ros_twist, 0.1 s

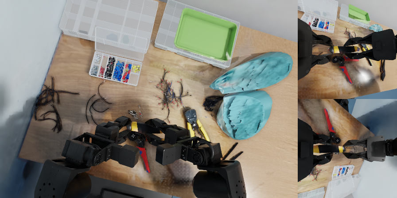R 314 9 89, 13 64 -75, 93 18 31, 32. L 303 77 86, 38 -39 -84, -93 -10 -37, 29. Camera 293 74 843, 17 -6 -98, 25 -96 10

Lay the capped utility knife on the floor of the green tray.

right_twist: {linear: {x: 0.004, y: -0.012, z: 0.007}, angular: {x: 0.00, y: 0.00, z: 0.00}}
right_gripper: {position: 0.000}
left_twist: {linear: {x: -0.004, y: -0.003, z: 0.000}, angular: {x: 0.00, y: 0.00, z: 0.00}}
left_gripper: {position: 0.054}
